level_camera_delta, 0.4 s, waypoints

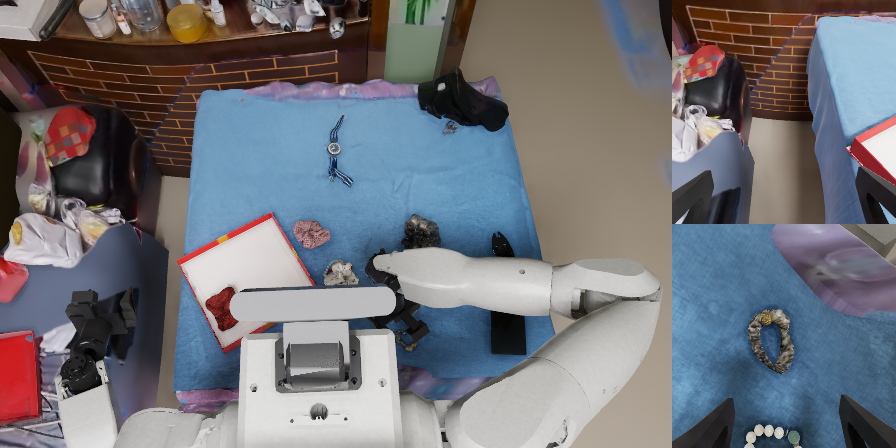R 114 1265 341, 18 95 -25, -81 0 -58, 64. L -531 1183 392, -4 37 93, 100 0 4, 89. Camera 1343, -2 90 43, 100 2 0

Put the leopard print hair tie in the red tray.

R515500498500494500501 L500500500500500500500
